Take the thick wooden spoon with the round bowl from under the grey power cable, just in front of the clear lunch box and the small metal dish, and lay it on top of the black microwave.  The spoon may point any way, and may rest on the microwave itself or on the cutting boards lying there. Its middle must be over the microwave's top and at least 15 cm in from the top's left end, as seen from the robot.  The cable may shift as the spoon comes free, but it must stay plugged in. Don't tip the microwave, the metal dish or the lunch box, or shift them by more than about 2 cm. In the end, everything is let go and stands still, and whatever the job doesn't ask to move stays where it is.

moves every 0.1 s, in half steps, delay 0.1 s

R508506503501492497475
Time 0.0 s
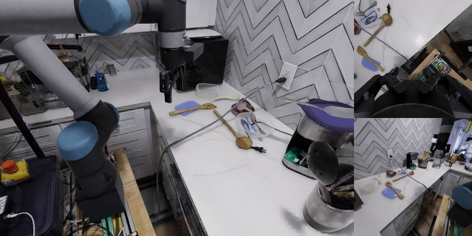C536 R497571378500600501461501408085

R518510504502486495475
R542526512503464487475
R565540519504446482476
R589556525504426476491
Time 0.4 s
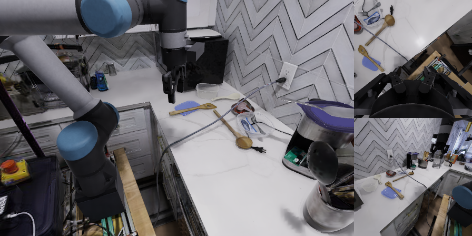C536 R499572378503600502467502406065

R605568530506410472500
R615574534506400468500
R619578537505396466500
R622580537507394465500
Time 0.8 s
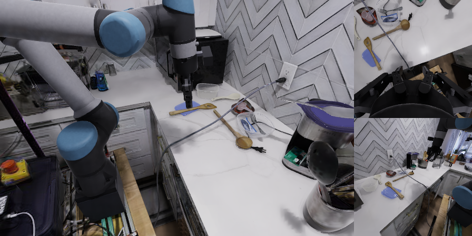C536 R513580382514599508507507400060

R622582537507392465500
R622584537507392465500
R622584537507392465500
R620586538506392463500
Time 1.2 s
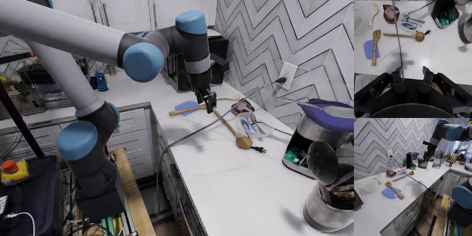C536 R527588386522596517546506411060

R618588539506392463500
R616592540506392463500
R613594542507392465500
R611594543507392465500
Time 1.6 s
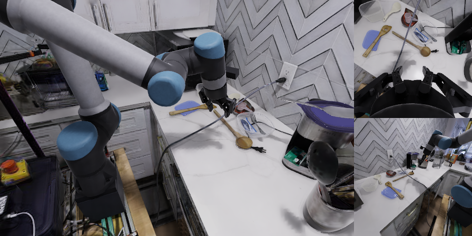C536 R543599391525591533583497445060

R608596542507392465500
R605600544508392462500
R600604544508392462500
R589608545509396464500
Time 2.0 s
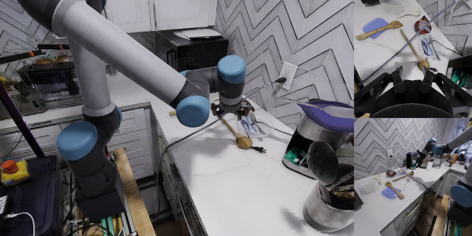C536 R556610396520587546598484487060

R579610546507400465500
R558596540507424474500
R539580534504448482500
R523556524503470492500
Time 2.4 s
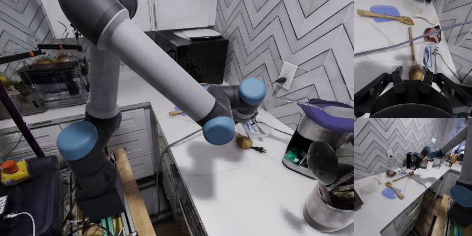C536 R565622401513583554593471523060

R511536517503486496500
R505520511502494499500
R501512506
R500506504
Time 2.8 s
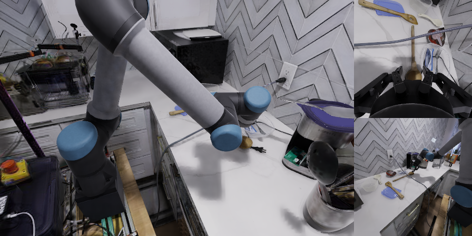C536 R567626403511582556591469528060

R497504504
R497502504
hold
hold
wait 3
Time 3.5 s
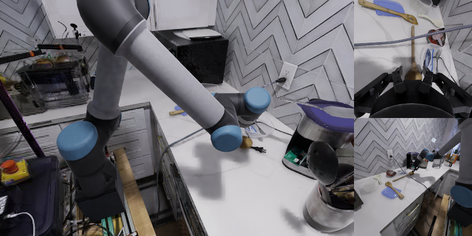C536 R567627403511582556591469528060

R498504510500500500474
R495506521503498501474
R488514553505498502474
R483520582508496503475
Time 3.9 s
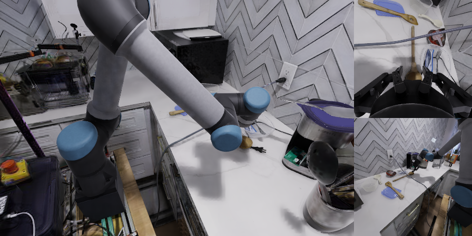C536 R567627404510582556591469528052

R478534616512494505490
R473544643513492504500
R476556640512494505500
R482562630508496503500
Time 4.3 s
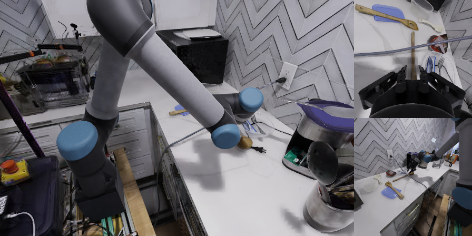C536 R564631419507579561591469529034

R491560603
R497556580
R501548560
R502540544
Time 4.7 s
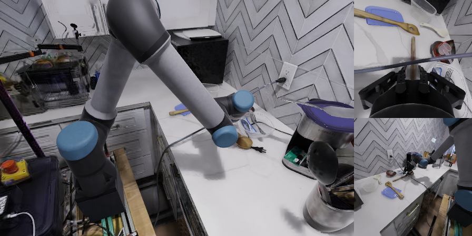C536 R562638431506578562591469530034

R503530532
R505524524
R505516515
R504510509
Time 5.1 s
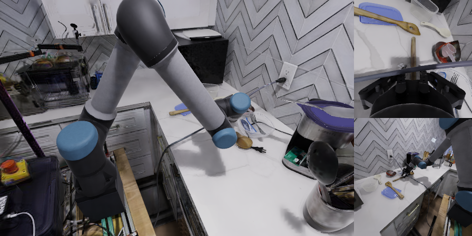C536 R562642435506578562590469529034

R504506504
R503504501
hold
hold
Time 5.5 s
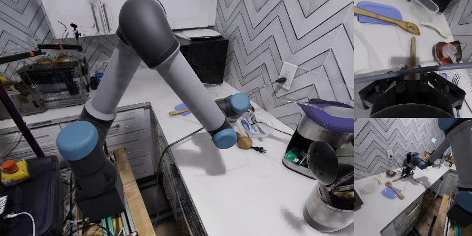C536 R563643436506578562590469529034

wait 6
R500500500500500500466
R500500500500500500466
R500500500500500500466
R500500500500500500467
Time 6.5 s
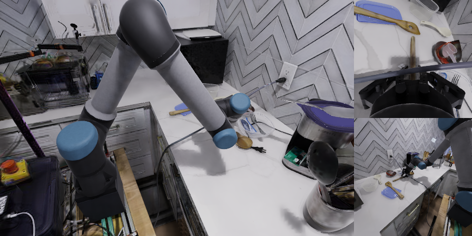C536 R563643435506578562590469529020

R500500500500500500481
R500500500500500500481
R500500500500500500481
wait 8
R497490495
R492482488
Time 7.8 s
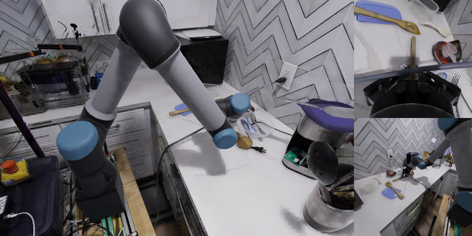C536 R563643436506578562590469529020

R484478459500504500490
R475476432500508500490
R472480386502524499483
R474484350502538499483
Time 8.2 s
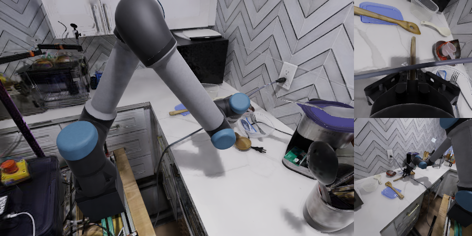C536 R561641430508578562591470527017

R484484325502554499483
R495482312502566499490
R508458328500568500490
R517436346500566500490
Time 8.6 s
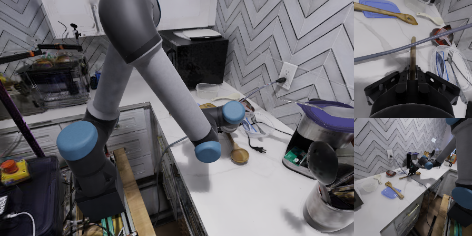C536 R559640410521578559595470506017

R535394382500564500490
R552358411501564497490
R558326451501562497490
R558306482501558497490
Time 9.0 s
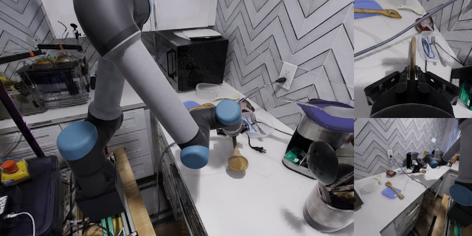C536 R563630397534578552594470484017

R539302525503546496490
R519304560504534498490
R491318603504522498490
R470332636504512498490
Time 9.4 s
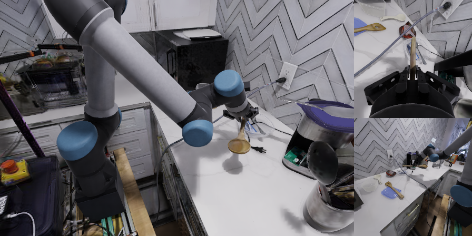C536 R568605399545578544588470464017

R453352665505506497490
R445368684504504496490
R438380697504502496490
R436388702504500496490
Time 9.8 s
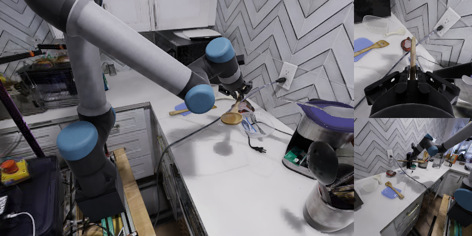C536 R564590416546577544587470461017

R433390706506500495490
R433392706507500496490
R431394707507500496490
R431394707507500496490
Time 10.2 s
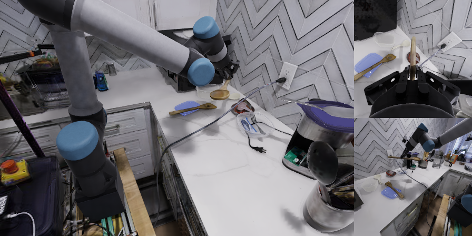C536 R556576444548575546586469460017

R431396707507500496490
R431398707507500496490
R430400708505500497490
R430402709505500497490
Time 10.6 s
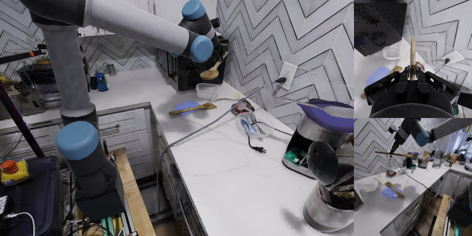C536 R548564468549573547586469459017

R429406710
R430412712505500497490
R429418715
R430426717
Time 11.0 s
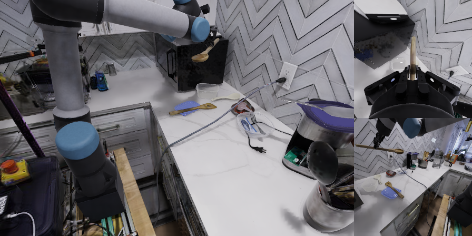C536 R540554493550572549586469458017

R428434717505500497490
R427440720
R425450721
R426458723
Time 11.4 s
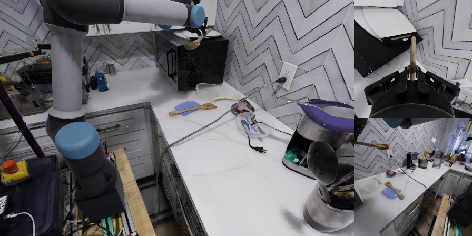C536 R532546520550571550585469458017

R425466721
R427474720
R432482700
R439488678
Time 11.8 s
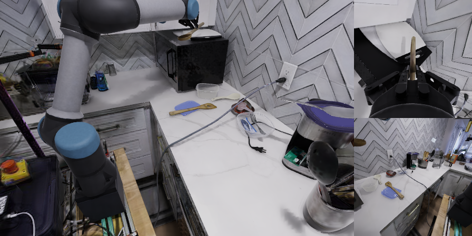C536 R524542546550570550585469458017

R450494637
R463496604
R475498566
R484498539
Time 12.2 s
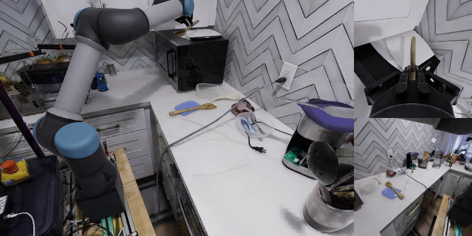C536 R519542561551570550585469458017

R490500521
R494500510
R497500504
hold
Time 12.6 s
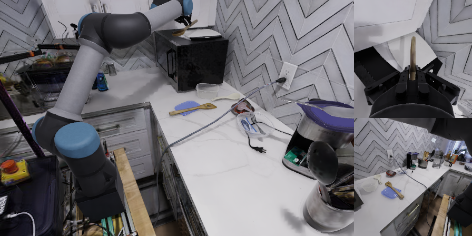C536 R517542565550570550585469458017

hold
R502498495
R502498495
R503498496
R501496497
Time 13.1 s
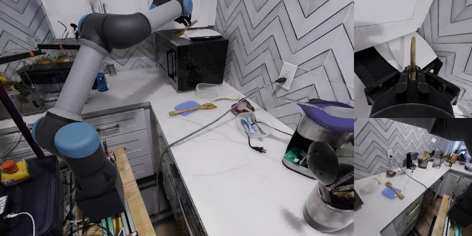C536 R517542565550571550585469458017

R501494497
R501496497
R502496499
hold
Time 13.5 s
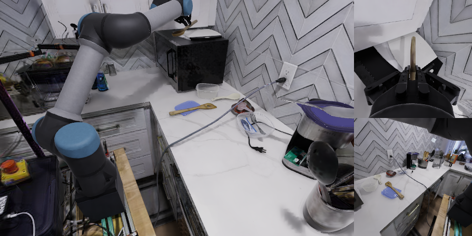C536 R517542565550570550585469458017

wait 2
R503506510
R504512518
R509530536
R511548553
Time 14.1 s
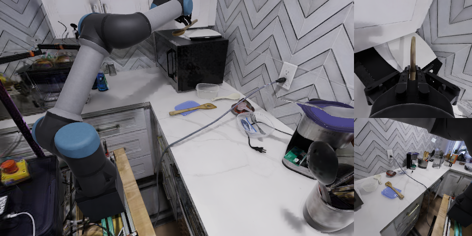C536 R518541566551570550585469458017

R510558555
R508564552
R505560540
R504556530
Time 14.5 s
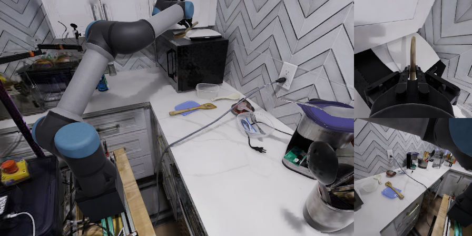C536 R520547571551570551585469458017

R501548520
R498542514
R498532510
R496526506
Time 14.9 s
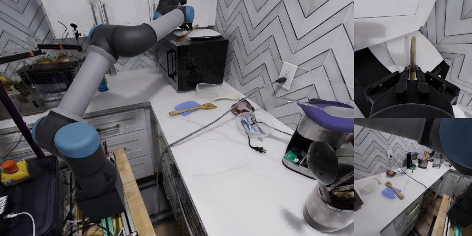C536 R520551573551570551585469458017

R496522506
R496520504
R496518504
R496516504
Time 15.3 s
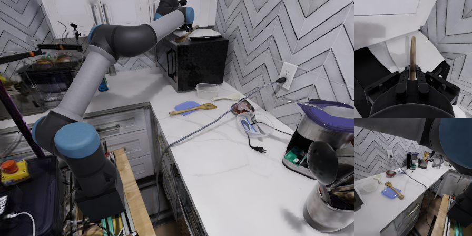C536 R520552574551570551585469458017

R496514504
R497512504
R498508501
R498502501
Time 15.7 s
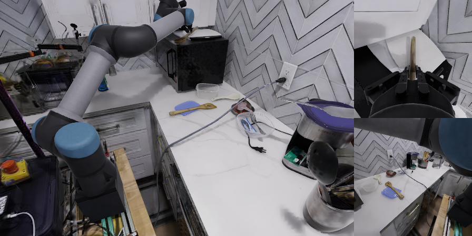C536 R520554574550570550585469458017

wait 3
R502496499
R502496499
R502496499
R502496499
hold
R502498499500498500528
